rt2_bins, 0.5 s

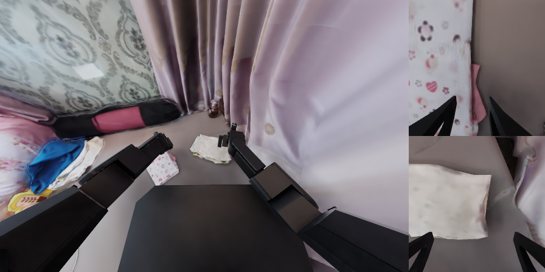R 536 -124 142, 24 -5 -97, -19 -98 0, 99. L 551 286 55, 9 7 -99, 59 -81 -1, 40. Base. Camera 221 24 757, 53 1 -85, -1 -100 -1

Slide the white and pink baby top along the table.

0 128 128 128 128 128 128 0 131 135 120 127 126 130 152 128 128 128
